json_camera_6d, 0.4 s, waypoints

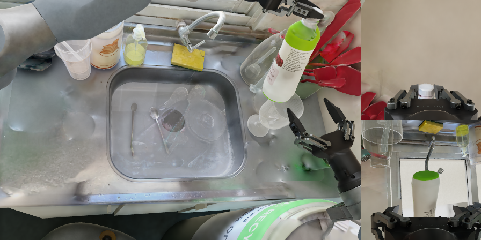R 268 -37 665, -37 -86 36, -89 22 -39, 103. L 260 -208 600, 95 29 13, -10 68 -73, 30. Camera 988, 25 -33 -91
{"right": {"position": [0.268, -0.037, 0.665], "rotation": [-0.257, 0.468, 0.845, -0.894, 0.218, -0.392], "gripper": 0.103}, "left": {"position": [0.260, -0.208, 0.600], "rotation": [0.301, -0.678, -0.670, -0.102, 0.676, -0.730], "gripper": 0.030}}

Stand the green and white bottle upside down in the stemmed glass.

{"right": {"position": [0.238, -0.104, 0.697], "rotation": [-0.265, 0.485, 0.834, -0.892, 0.205, -0.403], "gripper": 0.103}, "left": {"position": [0.260, -0.207, 0.600], "rotation": [0.302, -0.677, -0.671, -0.102, 0.677, -0.729], "gripper": 0.017}}
